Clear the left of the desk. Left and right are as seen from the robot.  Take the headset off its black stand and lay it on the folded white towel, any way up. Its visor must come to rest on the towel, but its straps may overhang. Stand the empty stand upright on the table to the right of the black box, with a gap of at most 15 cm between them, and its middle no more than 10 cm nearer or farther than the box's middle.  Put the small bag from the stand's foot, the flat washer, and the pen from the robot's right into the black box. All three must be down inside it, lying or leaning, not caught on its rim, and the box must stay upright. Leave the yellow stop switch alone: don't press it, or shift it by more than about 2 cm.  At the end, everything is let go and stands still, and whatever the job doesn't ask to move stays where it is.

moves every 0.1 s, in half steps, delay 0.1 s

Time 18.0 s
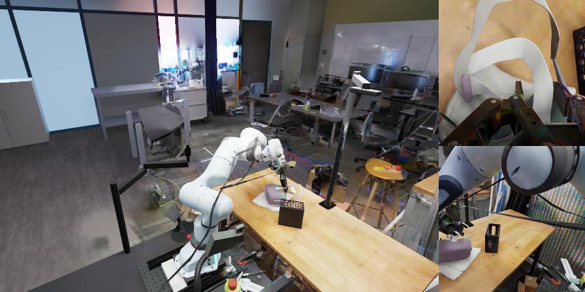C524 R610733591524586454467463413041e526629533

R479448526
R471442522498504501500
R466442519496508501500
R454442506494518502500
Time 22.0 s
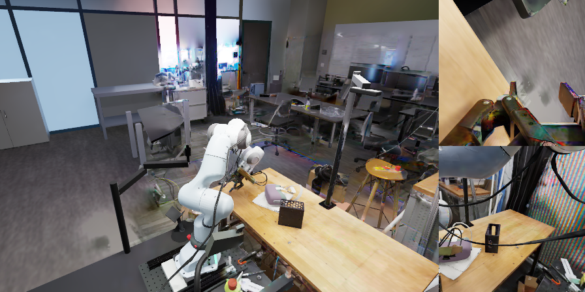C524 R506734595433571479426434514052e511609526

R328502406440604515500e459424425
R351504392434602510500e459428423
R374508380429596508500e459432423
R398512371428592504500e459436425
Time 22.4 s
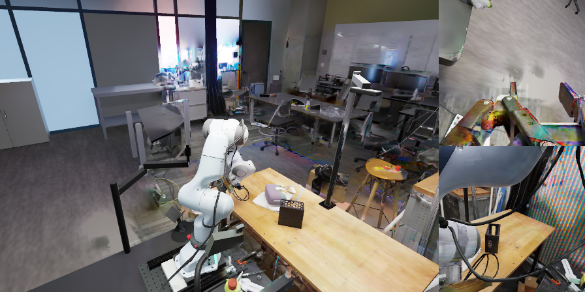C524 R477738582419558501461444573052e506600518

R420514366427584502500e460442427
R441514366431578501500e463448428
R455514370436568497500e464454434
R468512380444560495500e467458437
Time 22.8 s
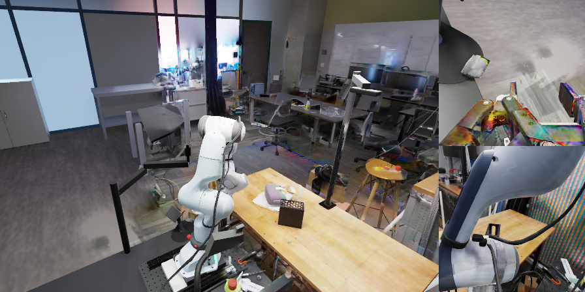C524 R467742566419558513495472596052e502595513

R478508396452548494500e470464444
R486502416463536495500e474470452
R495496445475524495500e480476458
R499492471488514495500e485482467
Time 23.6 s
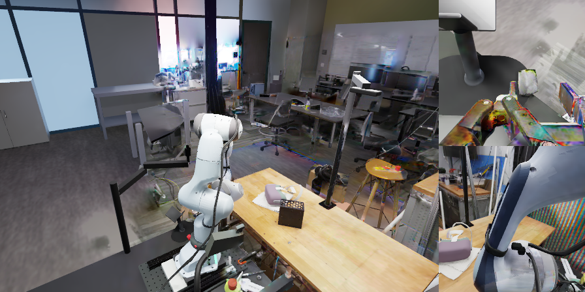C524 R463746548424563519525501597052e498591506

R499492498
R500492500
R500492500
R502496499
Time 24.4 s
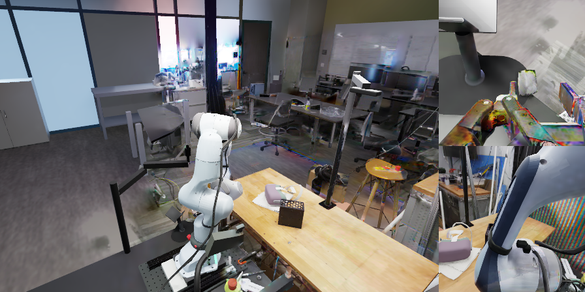C524 R463744548426564519524499597052e497590504

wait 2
R484522501498502501500
R469540501498504501500
R471542501
R465550503
R469554508
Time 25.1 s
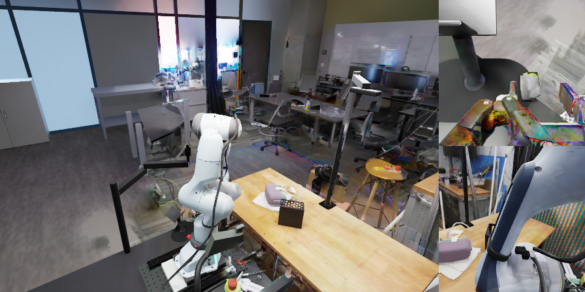C524 R460747548426564520527501596052e498591507

R469554514
R473548513
R476544512
R480540510
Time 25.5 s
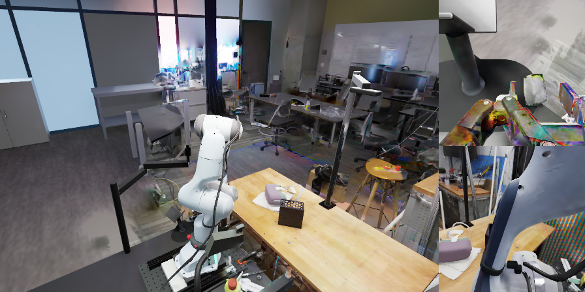C524 R456751548426564520528502596052e499595513

R483536512
R482534510
R486530509
R486530509
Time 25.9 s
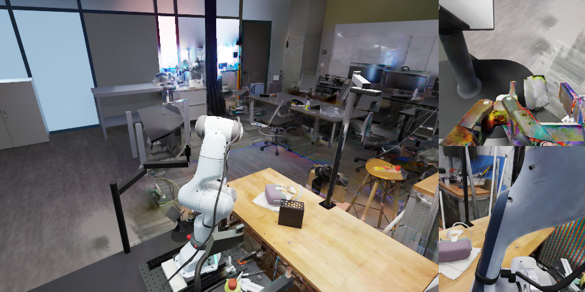C524 R454754549426564520528502596052e500597516

R486532509
R488530508
R489526506
R493522504
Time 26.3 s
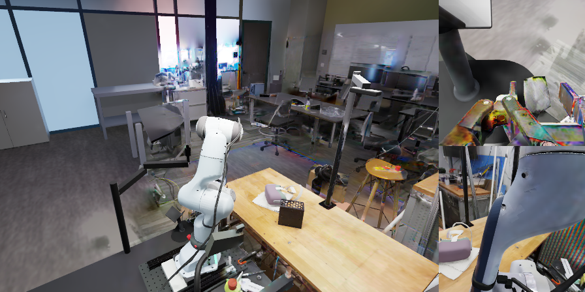C524 R453756550426564520528502596052e500599519

R495518504
R495516504
R495516504
R497514503
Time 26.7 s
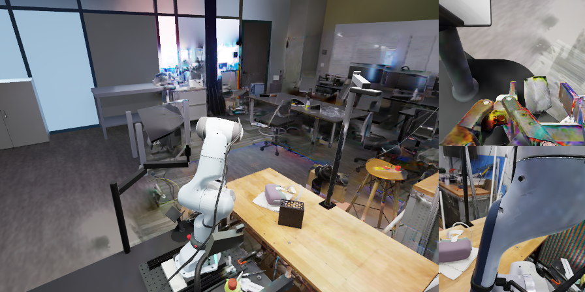C524 R452757550426564520527501596052e500600520

R499512503
R501508502
R504504501
R506500500
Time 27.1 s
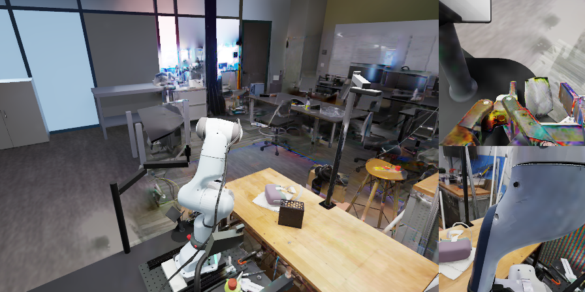C524 R451759550426564519526500597052e500601521

R504498501
R503496501
R500496500
R498496501
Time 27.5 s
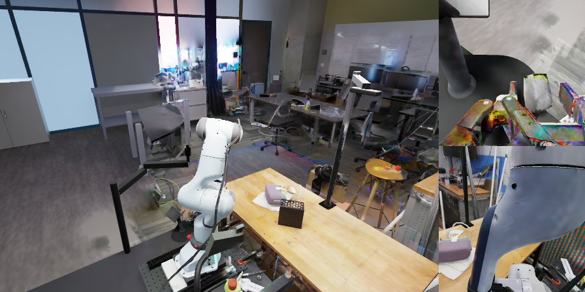C524 R452759550426565520526500597052e500601522

R498496501
R498496501
R498496501
R500496500
R500494500501500502487
R500494500501500502487
R500494500501500502460
R502496499500500500461
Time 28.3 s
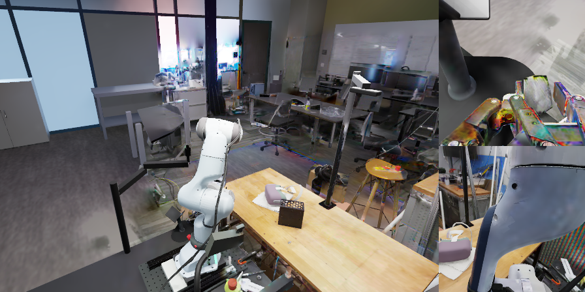C524 R452759550426564520526500597038e500601522

R502496499500500500462
R501498497500500500471
R501498497500500500471
R501498497500500500471
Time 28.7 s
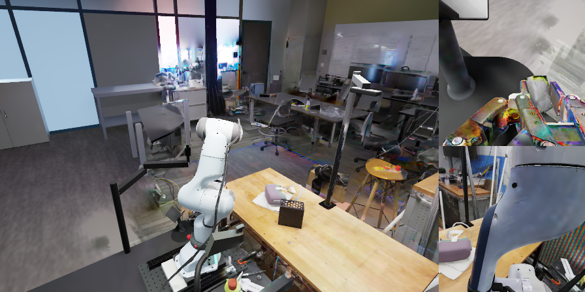C524 R452759550426564520526500596029e500601521

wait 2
R499498496
R499498496
R499488496
R499480498
R500452500
R500424500500498500490
R513406500503490495490
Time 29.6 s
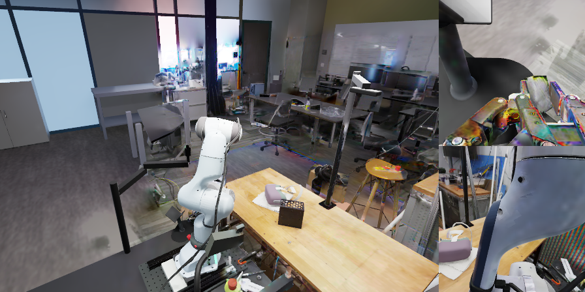C524 R452755550426564520526499597029e498597516

R527396498505482488490
R539396496507476483490
R546398494509472481490
R552402492510470480490
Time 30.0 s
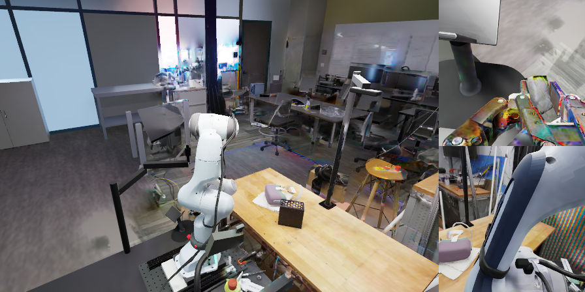C524 R456744550427567514515495599029e493590504

R558404490510468480490
R560408491512468479490
R563408493512468477490
R561410493512468477490
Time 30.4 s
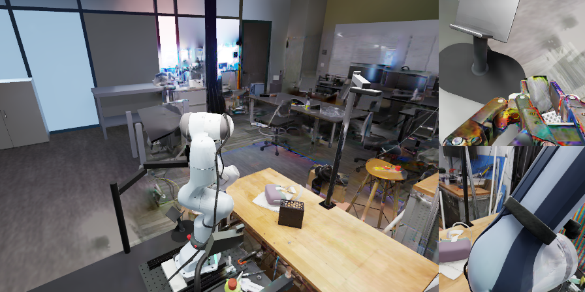C524 R465729549434575505492487599029e486583483

R561410493510468478490
R561412495510468478490
R562412497512468479490
R564412503512468479490
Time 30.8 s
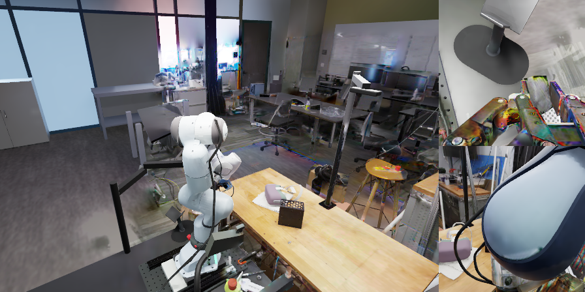C524 R472719548441581498475484595029e480582469

R564410505512468479490
R565410507512468479490
R565410507512466479490
R565410507512464479490
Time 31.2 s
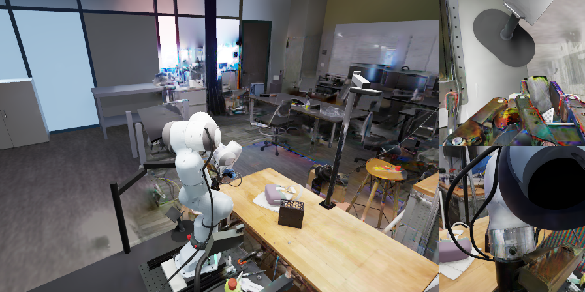C524 R481707547451587494457482588029e475584458

R567410506512462479490
R549434510510472486490
R533458511506482492490
R519480509503490497490
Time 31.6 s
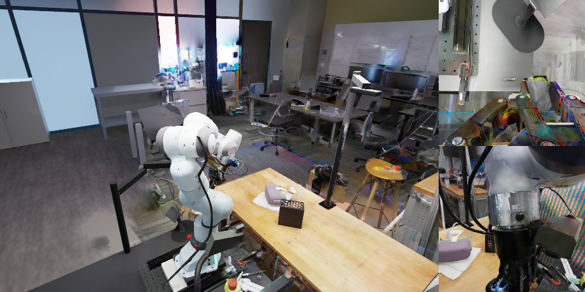C524 R488696547461592493442482580029e471586451

R515492508500494500490
R513496508
R512496511
R510496512
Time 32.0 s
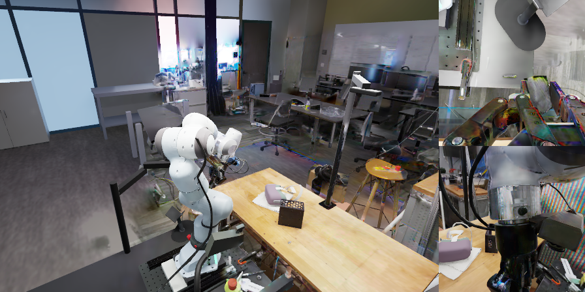C524 R489694546462592493441482578029e470586450

R507496510
R502500508
R500502506
R499502503
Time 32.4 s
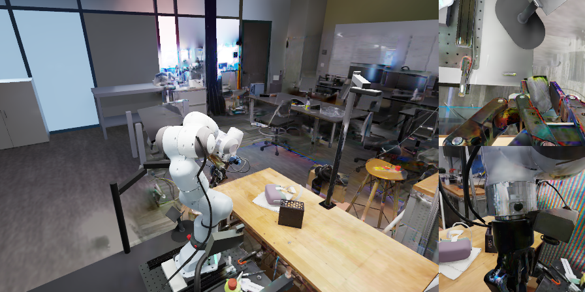C524 R490694548462592492440482578029e471585452

hold
hold
hold
hold
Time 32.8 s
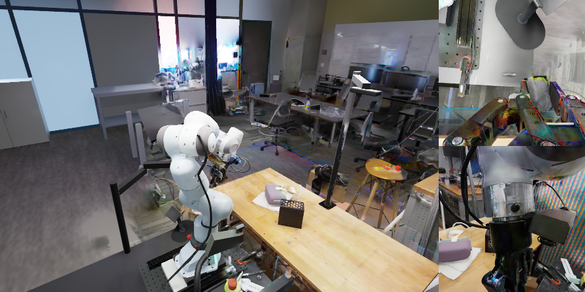C524 R490694548462592491440482578029e471585453

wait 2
R507498502502500499490e499500498
R531498513505496496490e504496513
R570500530513490494490e515490533
R616502549518482490490e531484557
R663510564522476489490e552480584
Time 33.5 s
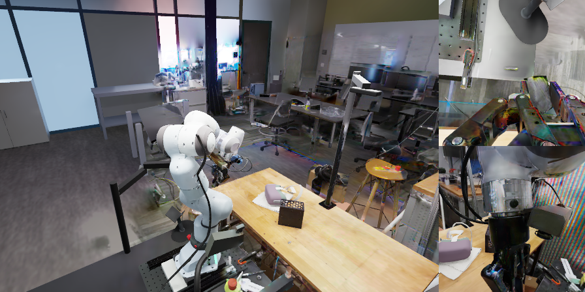C524 R495693549465593493437482575029e472585454

R706518567523470486490e576478608
R744528561522466485490e597480622
R773540548521462481490e617488625
R700536535515472487490e595494596
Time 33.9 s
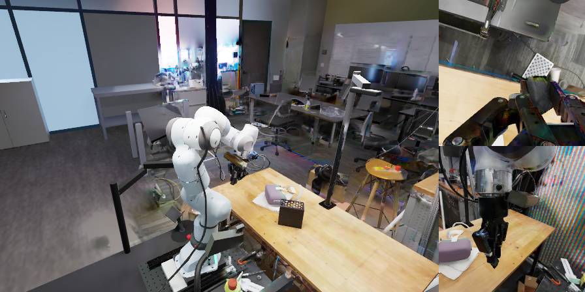C524 R525693556475597500424480562029e478583465

R710544520512470484490e604504589
R725548502509466481490e610512583
R758552479509460474490e621520577
R769558455505460475490e627528571
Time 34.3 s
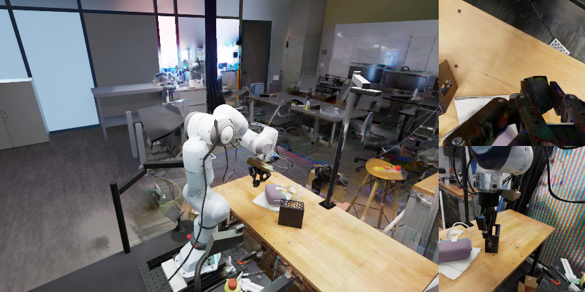C524 R558698556484599502414485548029e491582477

R693550466503472482490e597524555
R672550460499474484490e592528546
R650546463497472484490e582528535
R637540463497474484490e574528527
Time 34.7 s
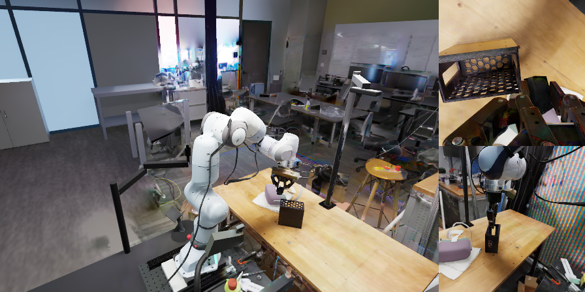C524 R592705545494600501406494533029e507586484

R607532473498480488490e559524519
R565524492501488491490e538516515
R532514509503492495490
R512508519503494495490
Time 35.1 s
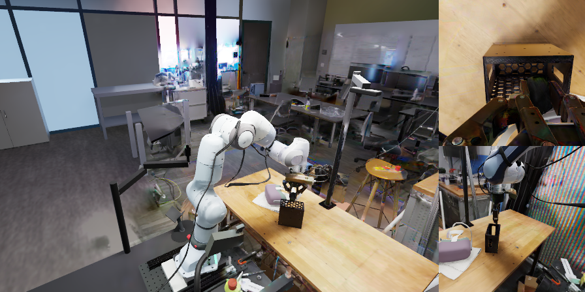C524 R604708539498600499404498527029e513588486

R506504519503496495490
R505504517
R505506515
R504506511
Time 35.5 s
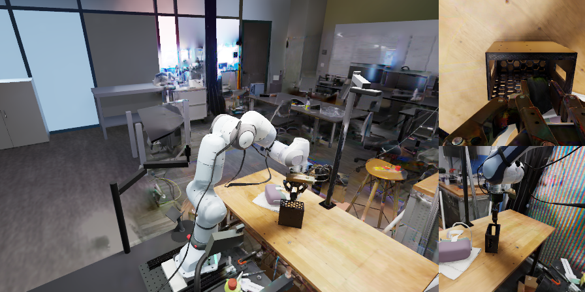C524 R605708541499600500403499525029e514589487

R501508508
R499506504
hold
hold
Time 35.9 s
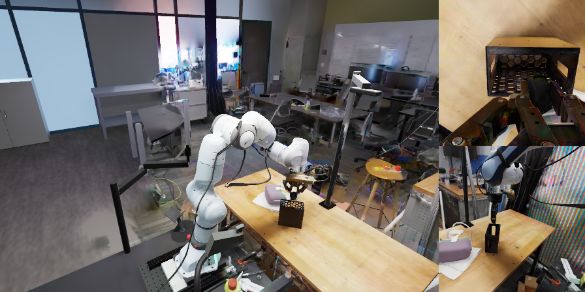C524 R605709542500600500403500524029e514589487

R501500496
R500498494
R499498496
hold
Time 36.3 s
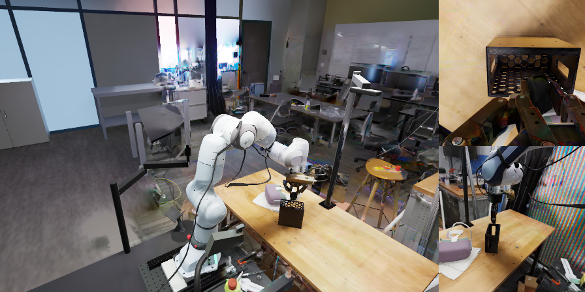C524 R606709542500600500403500525029e514589487

hold
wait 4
R498522501
R499546503500502500490
R499568504
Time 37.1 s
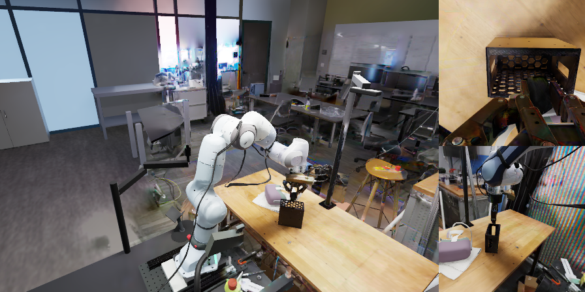C524 R605710542500600500403500525029e515589487

R502584506
R504590507
R506590506
R508588506
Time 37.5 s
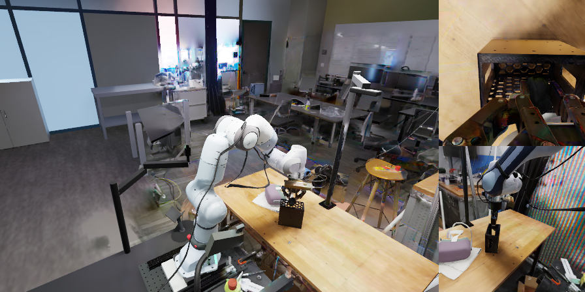C524 R605721542500600500403500524029e518591490

R508586504
R508576504
R508568504
R506552505
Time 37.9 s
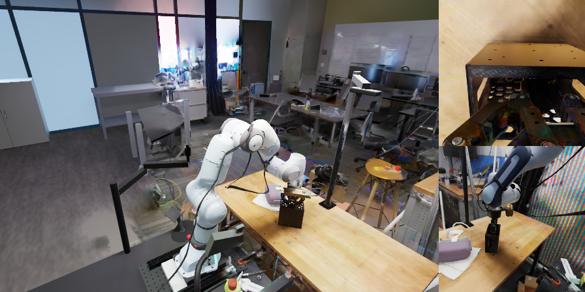C524 R605732542500600500403500524029e524595493

R506538506
R506524506
R508514506
R508508506
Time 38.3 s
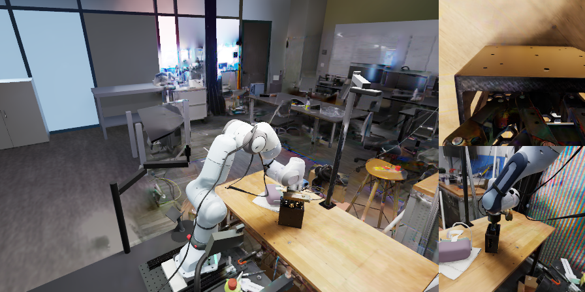C524 R605737542500600500403500524029e527597495

R508506506
R508504506500504500514
R508504506
R508478506
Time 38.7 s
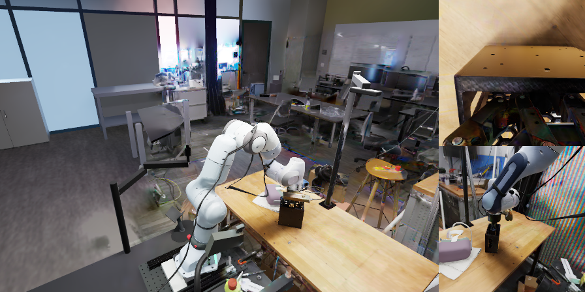C524 R605738542500600500403500524032e527597495

R506452505500504500496
R503426503499504503490
R496406499499502503491
R491394497
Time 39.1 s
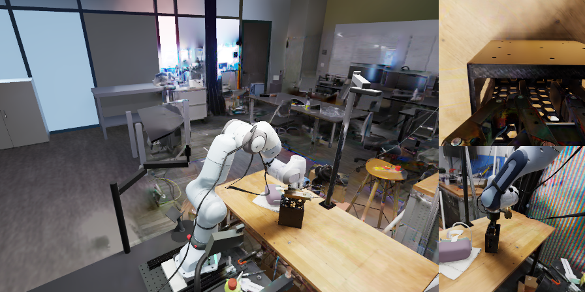C524 R607733543501600501403501525032e526596494

R487390493
R479392498495504506500
R473398502492508507500
R461408515481516514521
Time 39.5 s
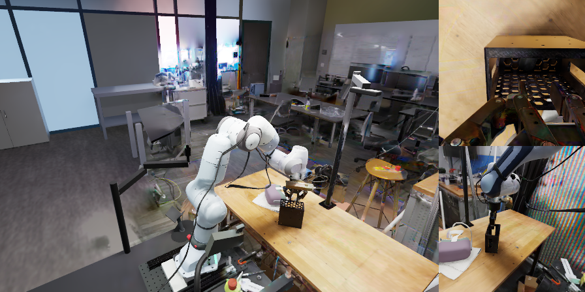C524 R607719544501600500403501526033e520592491

R453418523474522517521
R448426533469528520519
R447432540465530522510
R451438543463532522500
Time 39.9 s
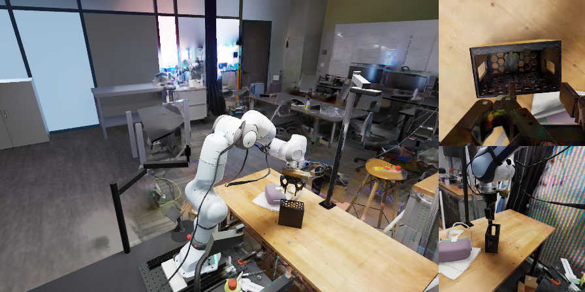C524 R600707547493599489407497536054e516591492

R456444545463532522500
R458448547461534523500
R461450548461534523500
R476466537472524517500
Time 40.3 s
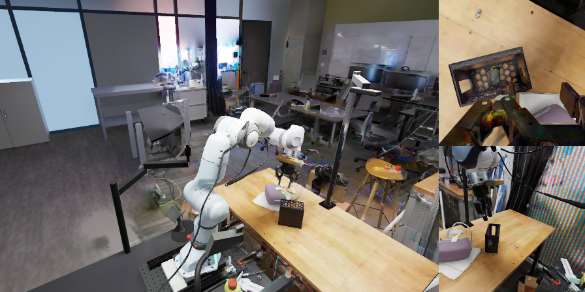C524 R592697552480594474414496551054e518594497

R489482526483514512500
R498492513492508509500
R497494505496504508500
R496492501497504505500
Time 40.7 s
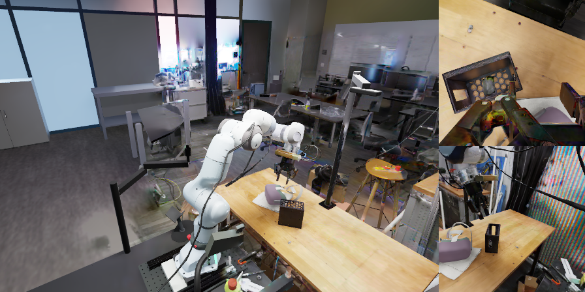C524 R591695556474591467418497557054e522598503

R494490500499504504500
R494492502
R496496501
R496500501
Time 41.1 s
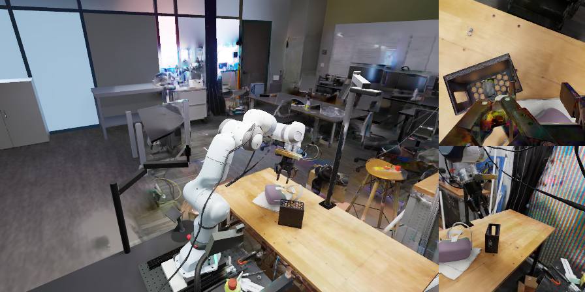C524 R590694556473590466419497558054e523599503

R497502503
R495504504
R497502503
hold
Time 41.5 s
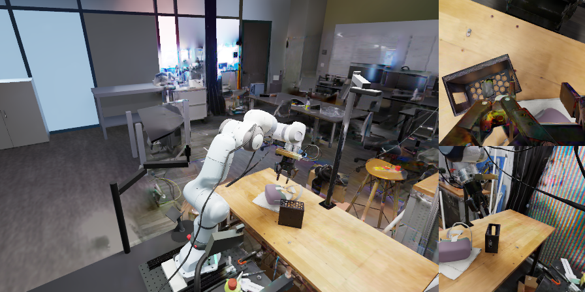C524 R590694556472590467419496558054e524599503

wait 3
R489510506499500503500e501502502
R455542518498504507500e502504506
R404586535495510512500e504508511
R340634546491516519500e503510516
